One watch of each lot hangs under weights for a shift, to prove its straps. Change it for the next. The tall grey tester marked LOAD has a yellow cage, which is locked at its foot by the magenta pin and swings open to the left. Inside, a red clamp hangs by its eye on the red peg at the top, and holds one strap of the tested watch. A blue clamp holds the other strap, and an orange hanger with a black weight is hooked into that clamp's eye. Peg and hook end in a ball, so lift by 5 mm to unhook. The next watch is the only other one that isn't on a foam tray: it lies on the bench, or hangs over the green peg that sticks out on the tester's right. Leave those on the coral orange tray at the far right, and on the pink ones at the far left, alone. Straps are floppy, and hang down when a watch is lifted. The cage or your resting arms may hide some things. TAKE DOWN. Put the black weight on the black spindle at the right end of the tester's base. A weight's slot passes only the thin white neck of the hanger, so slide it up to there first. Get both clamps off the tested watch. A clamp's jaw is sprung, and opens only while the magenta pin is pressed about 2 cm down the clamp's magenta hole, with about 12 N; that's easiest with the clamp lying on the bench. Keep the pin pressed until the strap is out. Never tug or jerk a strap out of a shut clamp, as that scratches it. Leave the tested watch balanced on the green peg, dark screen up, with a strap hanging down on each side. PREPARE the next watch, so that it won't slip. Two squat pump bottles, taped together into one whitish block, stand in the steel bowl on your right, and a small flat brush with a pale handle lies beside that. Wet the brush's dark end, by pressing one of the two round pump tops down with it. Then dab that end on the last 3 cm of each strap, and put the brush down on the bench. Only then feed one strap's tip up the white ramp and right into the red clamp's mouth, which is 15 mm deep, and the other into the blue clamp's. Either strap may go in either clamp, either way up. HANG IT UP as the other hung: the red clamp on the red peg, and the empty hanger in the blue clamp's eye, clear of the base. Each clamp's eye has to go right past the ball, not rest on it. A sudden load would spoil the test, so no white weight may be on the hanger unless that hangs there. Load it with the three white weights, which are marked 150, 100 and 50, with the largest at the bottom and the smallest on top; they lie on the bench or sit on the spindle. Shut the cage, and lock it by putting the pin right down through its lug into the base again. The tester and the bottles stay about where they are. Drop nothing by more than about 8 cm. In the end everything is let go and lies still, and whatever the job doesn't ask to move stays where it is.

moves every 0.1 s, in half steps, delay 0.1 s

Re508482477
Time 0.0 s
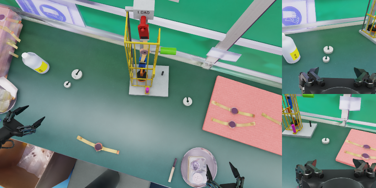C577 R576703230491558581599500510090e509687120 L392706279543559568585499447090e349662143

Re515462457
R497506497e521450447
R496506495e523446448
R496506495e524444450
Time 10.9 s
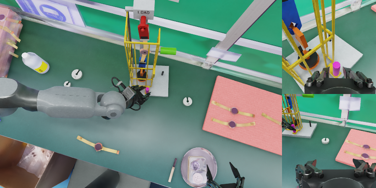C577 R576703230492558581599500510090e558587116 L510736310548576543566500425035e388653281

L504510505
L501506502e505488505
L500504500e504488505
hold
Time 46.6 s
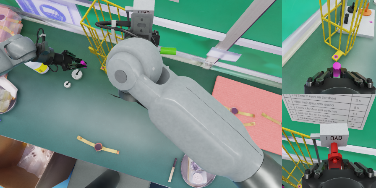C577 R502636333504574567600501494030e565588221 L433725337563576513520500402017e341624269

R498492469
R499496467
R500496477e505486482
R497494482e504484484
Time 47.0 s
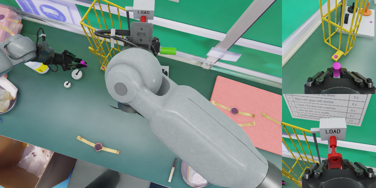C577 R502636328504574567600501494030e566587218 L433725337563576513520500402017e341624269

R500492484
R500494484
R498496486
R499496488
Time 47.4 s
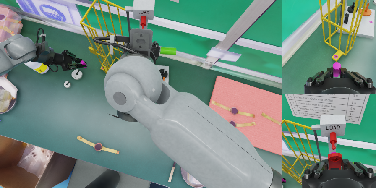C577 R501636325504574567600501494030e567586216 L433725337563576513520500402017e341624269

R499496490
R499494490
R497494490
R498494492
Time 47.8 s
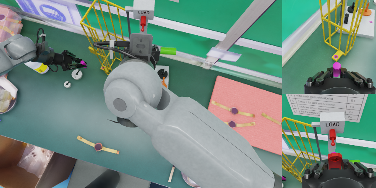C577 R501636322504574567600501493030e568585215 L433725337563576513520500402017e341624269

R498494499
R498494501e496488495
R498494501e497488497
R500494500
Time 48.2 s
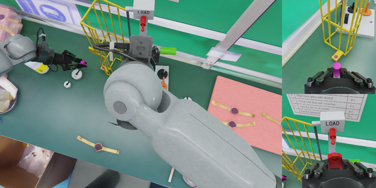C577 R501636322504574567600501493030e568585214 L433725337563576513520500402017e341624269

R498496501
R496496501
hold
hold
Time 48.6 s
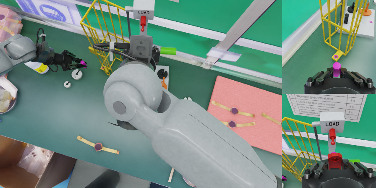C577 R501636322504574567600501493030e568584214 L433725337563576513520500402017e341624269

hold
hold
hold
hold
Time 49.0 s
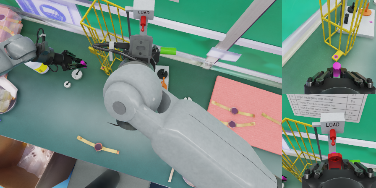C577 R501635322503574567600501493030e568584214 L433725337563576513520500402017e341624269

hold
hold
hold
hold
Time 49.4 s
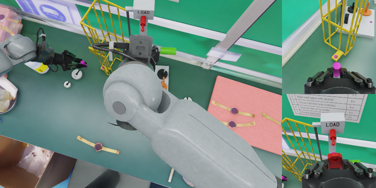C577 R501635322503574567600501493030e568584214 L433725337563576513520500402017e341624269

hold
hold
hold
hold
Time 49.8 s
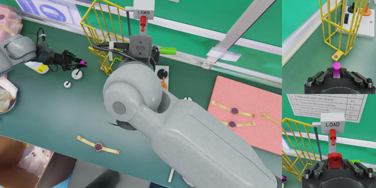C577 R501635322503574567600501493030e568584214 L433725337563576513520500402017e341624269

hold
hold
hold
hold
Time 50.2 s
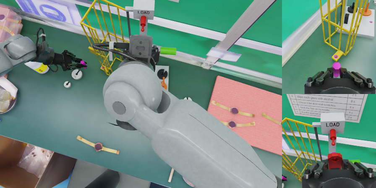C577 R501635322503574567600501493030e568584214 L433725337563576513520500402017e341624269

hold
hold
hold
hold
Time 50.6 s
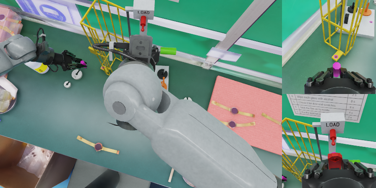C577 R501635322503574567600501493030e568584214 L433725337563576513520500402017e341624269

hold
hold
hold
hold
